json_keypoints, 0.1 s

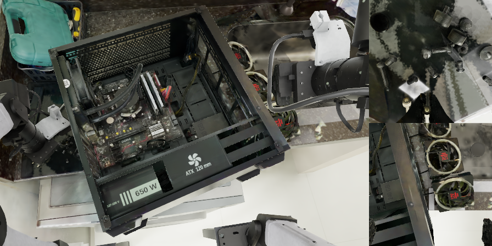R 271 -273 317, 48 -1 -88, -1 -100 0, 94. L 286 298 19, -6 5 -100, -67 -74 0, 7. Camera 54 -1 725, 37 -11 -92, -14 -99 7
{"right": {"points": [213.6, -272.2, 422.2, 271.4, -216.1, 316.6, 270.3, -330.1, 317.0]}, "left": {"points": [292.4, 292.2, 138.3, 276.9, 288.5, 18.6, 294.6, 308.3, 18.7]}}

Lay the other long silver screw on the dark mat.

{"right": {"points": [213.4, -272.1, 422.3, 271.3, -216.0, 316.7, 270.2, -330.0, 317.1]}, "left": {"points": [292.0, 292.2, 139.2, 278.9, 286.8, 19.5, 294.9, 304.6, 19.3]}}
